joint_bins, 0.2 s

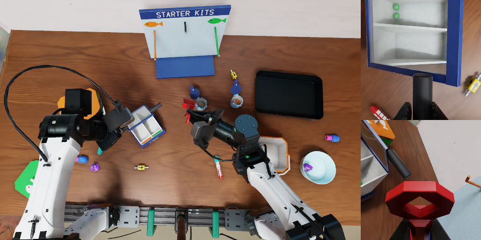R joints 21 83 34 33 -40 -53, 334 -17 209, 48 85 -21, 70 -24 67, 13. L joints 3 82 68 -68 20 52, 278 212 174, 16 -31 -94, -79 -61 7, 13. Camera 145 6 874, 25 1 -97, 3 -100 0

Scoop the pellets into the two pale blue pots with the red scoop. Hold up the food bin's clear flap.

131 143 128 151 106 129 0 128 128 128 128 128 128 22
